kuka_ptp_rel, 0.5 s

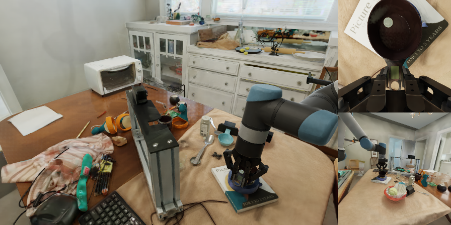R joints -185 -76 127 -139 -81 75, 455 137 98, -2 17 -99, -99 -17 -1, 20. Camera 302 568 594, 63 -58 -52, -68 -73 -3

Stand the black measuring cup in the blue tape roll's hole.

PTP_REL {A1 3.80, A2 1.51, A3 0.03, A4 -3.45, A5 -6.33, A6 3.97}
GRIP(0.0)
